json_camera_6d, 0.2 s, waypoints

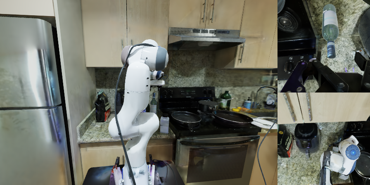R 161 -25 1143, 4 72 69, -100 -1 8, 75. Camera 540, 0 -98 -18
{"arm": {"position": [0.161, -0.025, 1.143], "rotation": [-0.064, 0.693, -0.718, -0.997, -0.014, 0.075], "gripper": 0.075}}

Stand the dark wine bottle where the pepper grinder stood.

{"arm": {"position": [0.161, -0.020, 1.148], "rotation": [-0.067, 0.682, -0.729, -0.997, -0.017, 0.075], "gripper": 0.075}}
